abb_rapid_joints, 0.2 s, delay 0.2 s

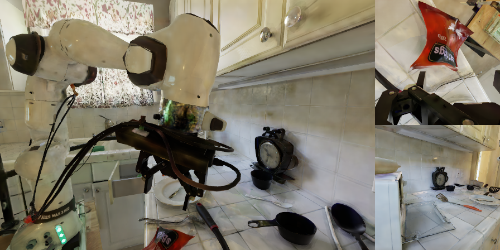R joints -6 7 -56 -106 4 97 -101, 255 -450 159, -13 19 -97, -60 76 23, 87. Camera 130 -728 368, 55 82 -15, 83 -56 -2
MoveAbsJ [-6.1,6.8,-56.3,-105.6,4.4,96.5,-100.9], vmax, fine, tool0;
g_MoveTo 87.4;

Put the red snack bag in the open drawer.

MoveAbsJ [-16.0,29.5,-49.8,-90.5,11.1,87.5,-112.6], vmax, fine, tool0;
